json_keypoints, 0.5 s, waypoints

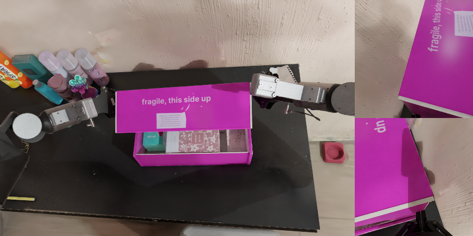R 529 -67 200, 46 68 -58, 88 -23 43, 0. L 516 281 202, 57 -66 -49, -78 -26 -56, 0. Camera 158 -18 838, 40 20 -89, 7 -98 -19
{"right": {"points": [474.7, -148.2, 269.2, 520.7, -64.5, 195.8, 538.2, -69.0, 204.4]}, "left": {"points": [447.2, 360.1, 260.7, 508.1, 278.4, 196.5, 523.7, 283.7, 207.8]}}

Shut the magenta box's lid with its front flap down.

{"right": {"points": [426.0, -147.0, 204.3, 470.3, -63.5, 129.7, 487.4, -66.0, 139.7]}, "left": {"points": [403.9, 363.8, 188.1, 460.0, 274.7, 129.6, 475.7, 279.3, 141.1]}}
